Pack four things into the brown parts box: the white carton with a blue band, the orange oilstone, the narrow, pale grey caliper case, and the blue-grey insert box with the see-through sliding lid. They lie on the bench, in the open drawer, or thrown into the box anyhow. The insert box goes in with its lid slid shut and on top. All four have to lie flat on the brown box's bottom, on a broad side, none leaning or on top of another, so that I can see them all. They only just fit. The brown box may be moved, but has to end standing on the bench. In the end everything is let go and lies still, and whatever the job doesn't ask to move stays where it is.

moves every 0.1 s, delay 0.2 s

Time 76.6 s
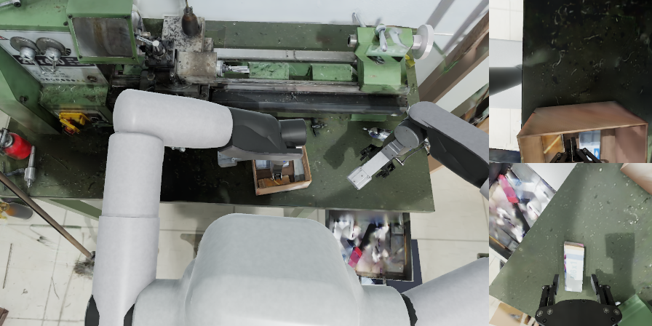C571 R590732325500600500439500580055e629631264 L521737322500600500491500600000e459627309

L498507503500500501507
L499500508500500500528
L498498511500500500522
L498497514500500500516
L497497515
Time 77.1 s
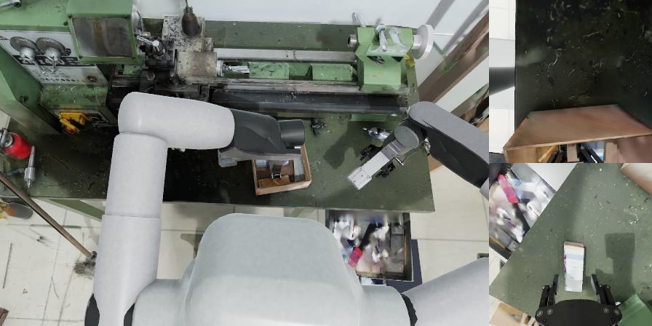C571 R590732325500600500439500580055e629631264 L521741324500600500491500600020e460629309

L498498512
L499499509
L500488501
L500476498
L501466497501500500525
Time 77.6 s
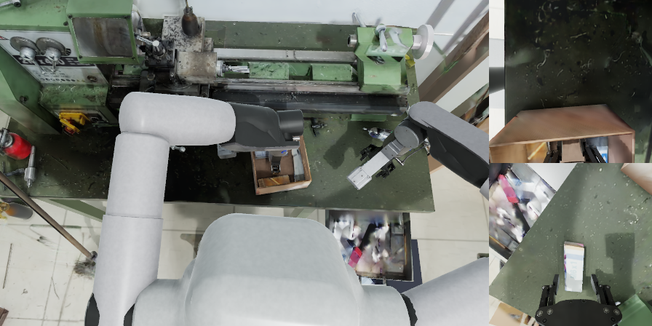C571 R590732325500600500439500580055e629631264 L520739328500600499491501600030e461627309

L501464499501500500525
L501462500501500500516
L501462499
L494467486498502497500e488465488
L486472473496504494500e477464485
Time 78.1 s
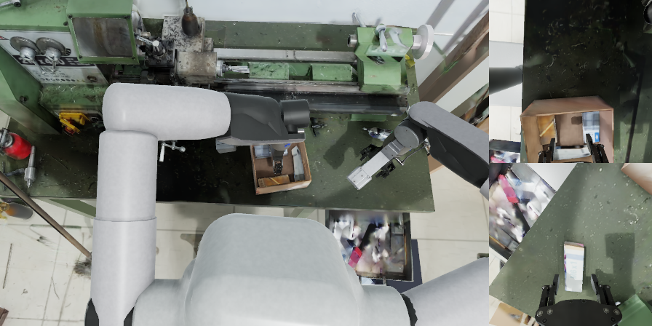C571 R590732325500600500439500580055e629631264 L520723327500600500491500600054e457617307

L478474468496505495500
L479474466496505495500
L482474465495505494500
L482475466495505494500e471474478
L489485481497503497500e486480484
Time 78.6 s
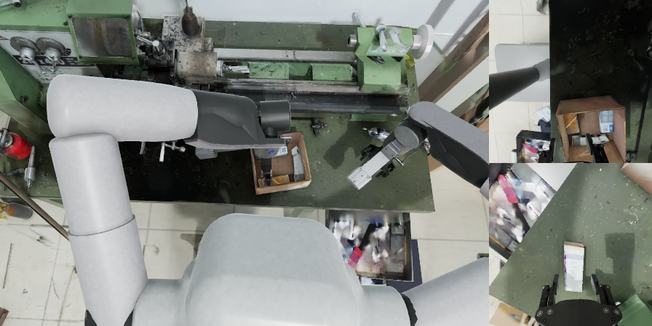C571 R590732325500600500439500580055e629631264 L513710312508599491498509600054e445603301

L494495495
hold
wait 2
L490495491500501500500e490495493
L472484468498504500500e471487479
L460477448497506500500e457482467
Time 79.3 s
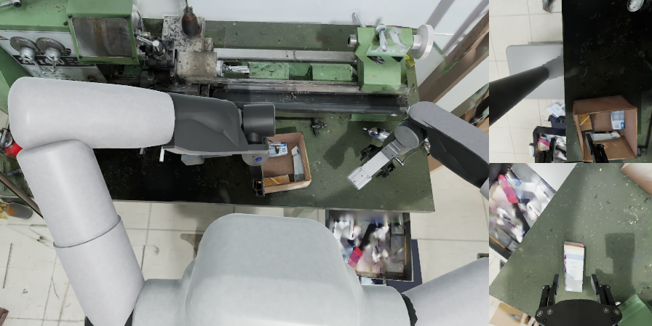C571 R590732325500600500439500580055e629631264 L509704305512598487502513599054e437597295

L466482454498505500500e464487470
L484491477e483494485
L496498495
hold
hold
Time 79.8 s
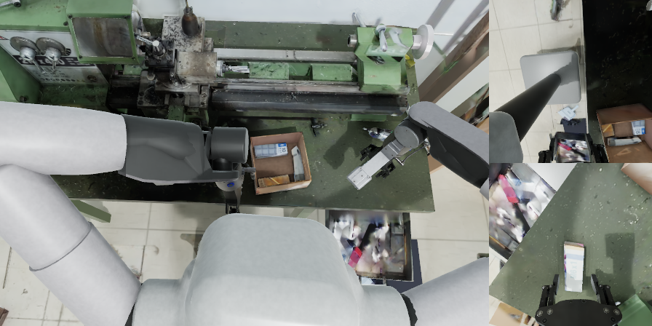C571 R590732325500600500439500580055e629631264 L496697289510598483509516598054e425592286

hold
R501506500
R501512500
R501512498
R500512498
R500514499
R501511499
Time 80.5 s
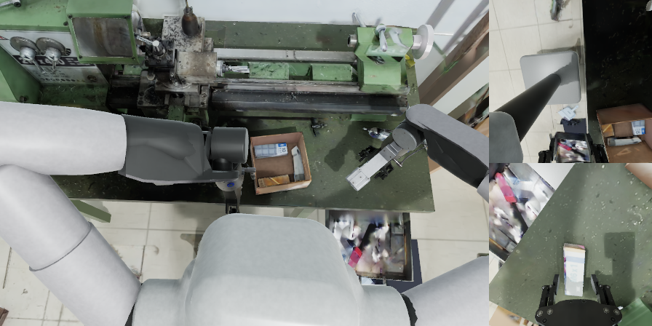C571 R590735325500600500439500579055e629632265 L496697289510598483509516598054e425592286

R501509498
R500508500
R501506499499500500470
R501503499500500500470
R500501499500500500480
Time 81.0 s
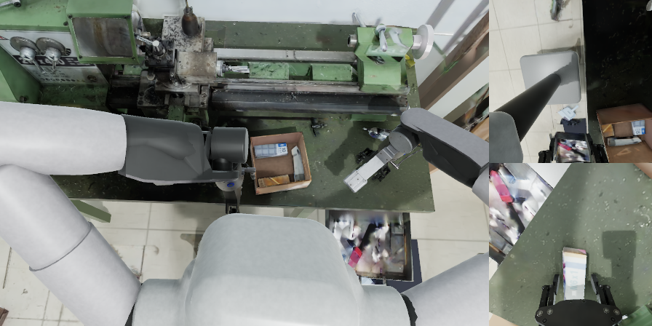C571 R590740325500600500439500579050e628633266 L496697289510598483509516598054e425592286

R500501499500500500490
R500501499500500500491
R500501499500500500491
R500493499
R500485499
R480474501500506500490
R459468503501511500490
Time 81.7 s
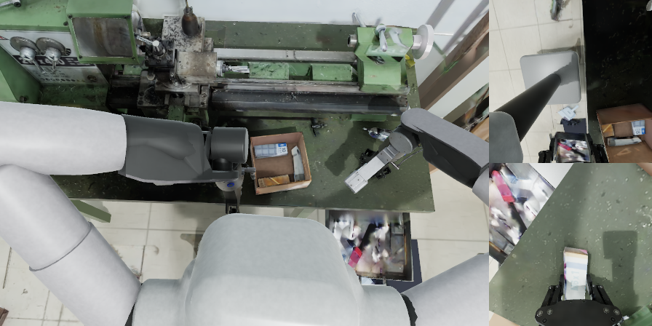C571 R590739324500600499439501579035e628632267 L496697289510598483509516598054e425592286

R447466505501511500490
R448467504501512500490
R449467503501512500490
R449467502501511501490
R449467503501511501490e474477525
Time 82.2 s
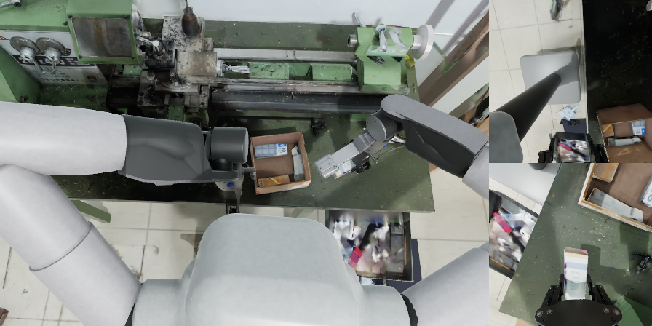C571 R571724325501600499459502591035e623628273 L496697289510598483509516598054e425592286

R449467503501512500490e470474526
R451466505502511498490
R450466505502511500490
R468479504502506500490
R488492503e491492504
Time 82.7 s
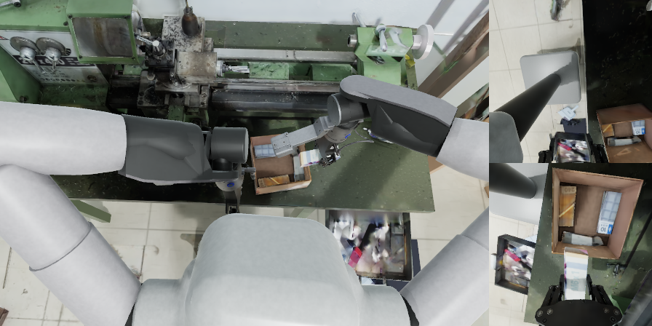C571 R546709325500600498481502598035e611619285 L496697289510598483509516598054e425592286

R499499501
R500498502
R499499501
hold
hold
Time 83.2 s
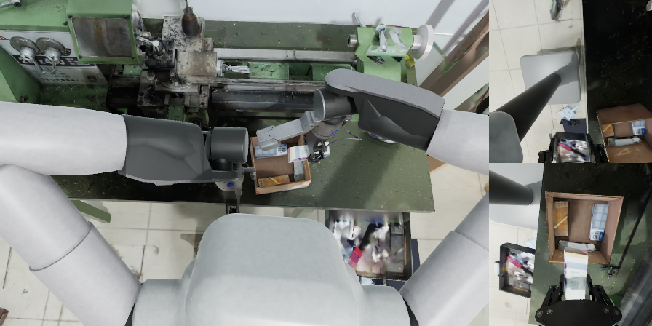C571 R541706326501600500484501599035e606617289 L496697289510598483509516598054e425592286

R494502501500501501490e496499503
R480510502500502502490e484498511
R467519501499503501490e469496519
R462525499499504499490e459497522
R467525499500504498490e459498520
R480518499500503497490e471499512
R493509499e487500505
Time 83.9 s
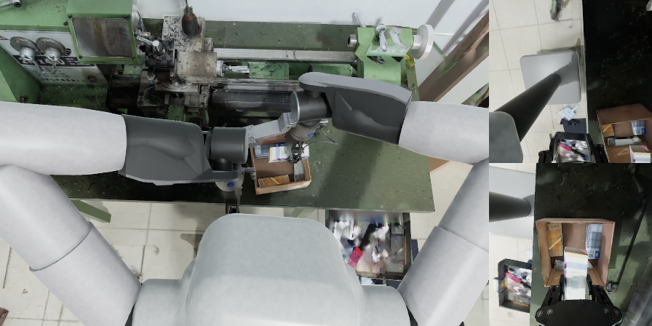C571 R527713327498600499490500599035e596615295 L496697289510598483509516598054e425592286

R499503500
hold
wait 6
R499506500
R498512500500499500490
R498515499
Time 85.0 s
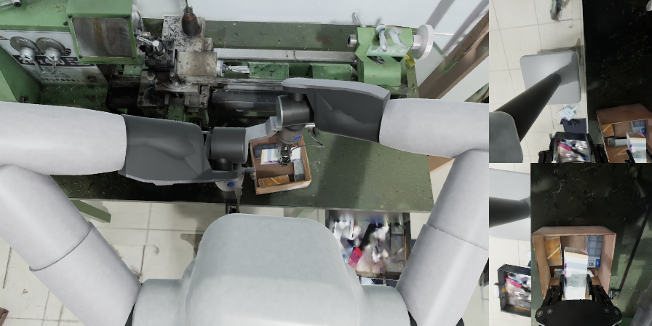C571 R524716327500600500492500600035e589616298 L496697289510598483509516598054e425592286

R498515499500498500490
R498515500e493502503
R498513500e493499502
R499512501
R498512501
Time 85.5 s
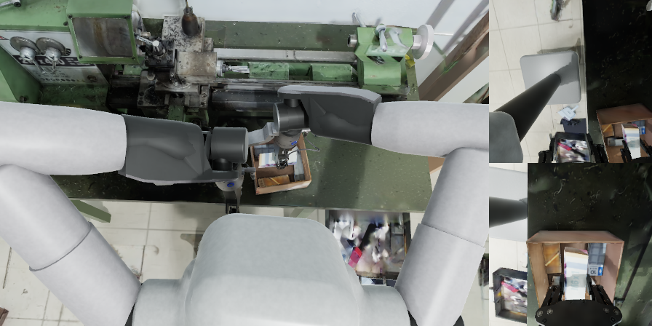C571 R523723327500600499490501599035e587619300 L496697289510598483509516598054e425592286

R497515499
R497516499
R497516499
R498515499e493504503
R498515499e493504503
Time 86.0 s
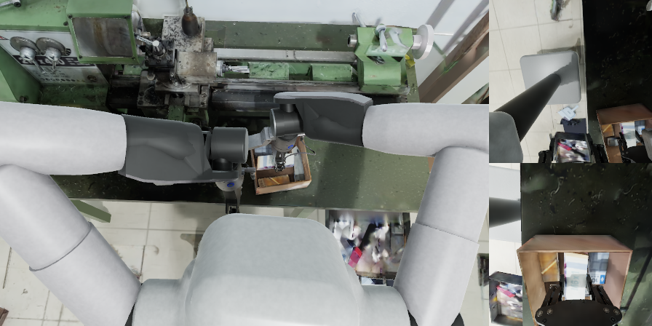C571 R522730327500600500490500600035e585622301 L496697289510598483509516598054e425592286

R499511500
R499509500
R499509500
R500508500
R500507500
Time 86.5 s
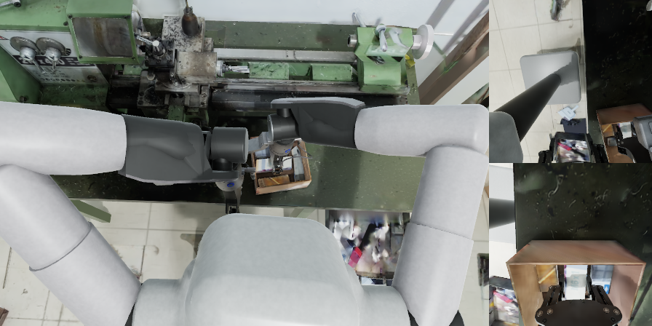C571 R521736327500600499490501600035e582625303 L496697289510598483509516598054e425592286

R500504500500499501514
R499502500500499501510
R500500500500500500507
hold
hold
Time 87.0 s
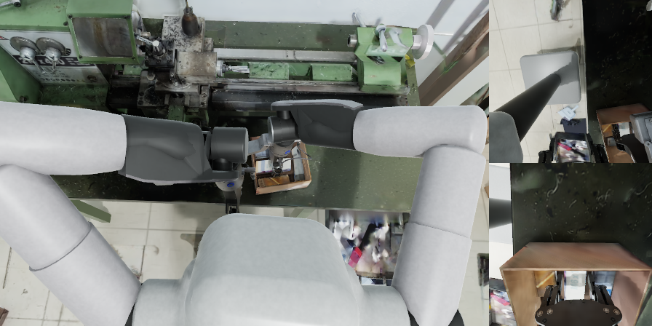C571 R521738327500600499489501599044e582626303 L496697289510598483509516598054e425592286

hold
R500490500
R500480500
R500468502501500500511
R501462502501500500511
R501459503501500501507
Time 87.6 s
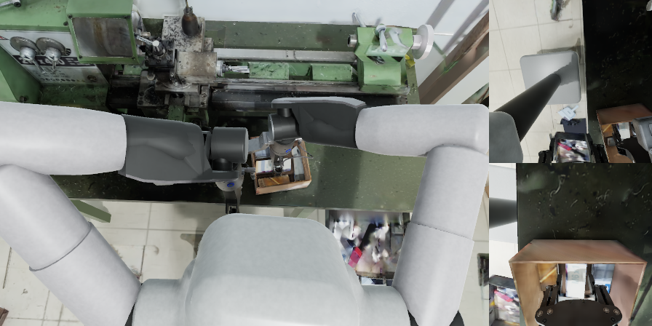C571 R521733327500600499490501599046e583623302 L496697289510598483509516598054e425592286

R502458503
R513459503501500500517e511466484
R523461503501500500517e517466480
R529462504502500500511
R529462503
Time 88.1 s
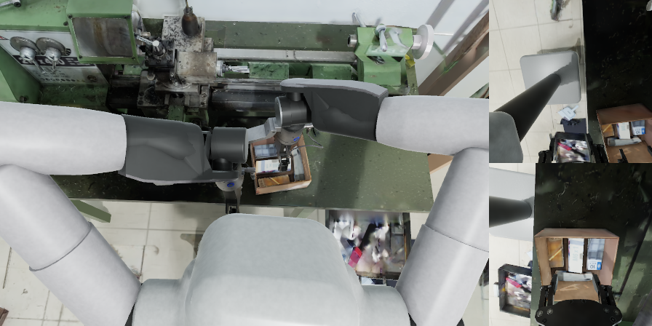C571 R524714326500600498489502599064e587610297 L496697289510598483509516598054e425592286

R518476502
R506490502
hold
hold
hold
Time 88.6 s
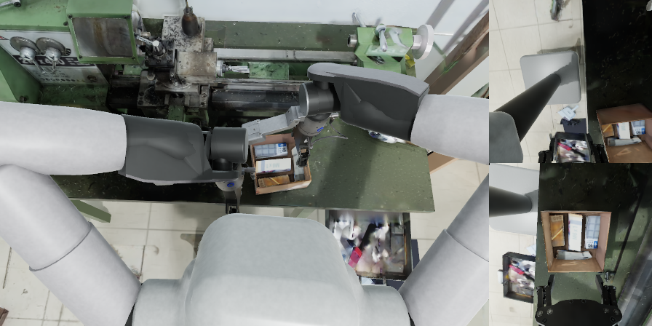C571 R533703327499600500489500599070e594601289 L496697289510598483509516598054e425592286

hold
hold
hold
hold
hold
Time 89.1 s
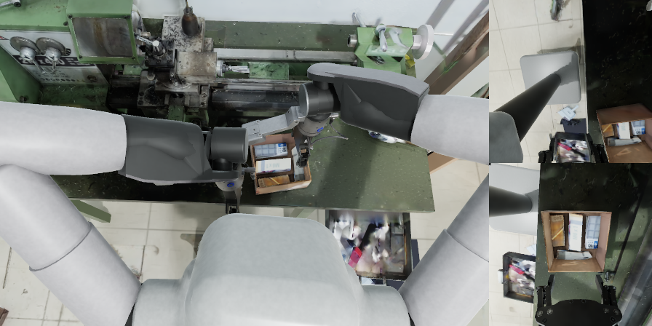C571 R533703327500600500489500599070e594601289 L496697289510598483509516598054e425592286

hold
hold
hold
hold
hold
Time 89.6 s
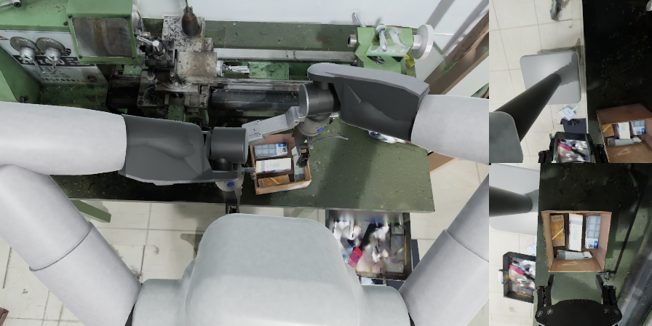C571 R533703327500600500489500599070e594601289 L496697289510598483509516598054e425592286

done
